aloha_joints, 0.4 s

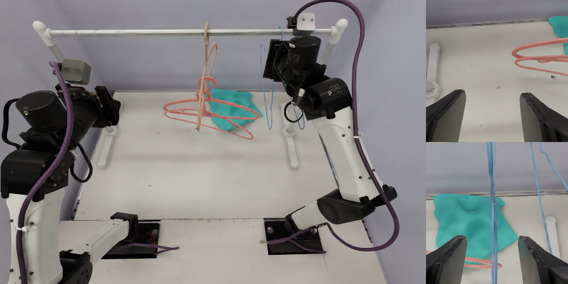R joints 25 89 118 -44 27 7, 402 -195 464, 97 -5 -22, -5 -100 0, 43. L joints -8 57 94 -49 -2 1, 267 283 445, 97 -8 -22, -9 -100 -2, 44. Camera -105 14 851, 52 -2 -86, -2 -100 2
[-0.135, 0.992, 1.637, -0.856, -0.042, 0.018, 0.51, 0.430, 1.545, 2.052, -0.763, 0.473, 0.129, 0.50]

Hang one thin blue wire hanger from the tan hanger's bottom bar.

[-0.189, 1.005, 1.730, -0.930, -0.180, -0.022, 0.51, 0.430, 1.545, 2.052, -0.767, 0.473, 0.129, 0.52]
